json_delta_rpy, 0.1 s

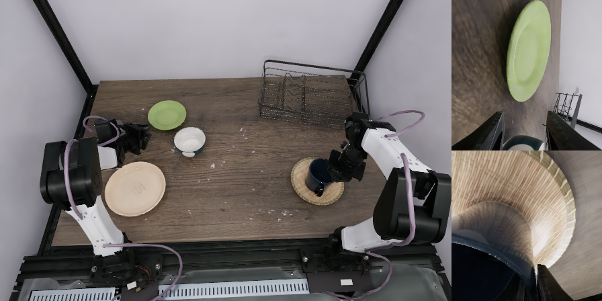R 229 -343 82, -1 2 -100, -49 -87 -2, 7. L 450 277 67, 76 -46 -45, 41 -20 89, 31. Camera -152 34 860, 54 -3 -84, -5 -100 1

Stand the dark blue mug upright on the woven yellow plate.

{"right": {"grip": 0.00}, "left": {"position": {"x": 0.0, "y": 0.4, "z": -0.1}, "rotation": {"roll": -0.1, "pitch": 0.1, "yaw": 0.1}}}
